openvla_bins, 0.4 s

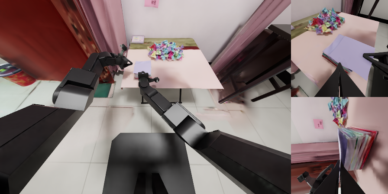R -19 -182 605, -7 -79 61, -1 62 79, 1. L -107 -251 611, 73 -10 67, 51 73 -45, 0. Base. Camera 526, 0 -50 -86

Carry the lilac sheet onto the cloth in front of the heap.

130 131 130 126 127 131 0 128 121 124 131 128 129 0 128 128 128
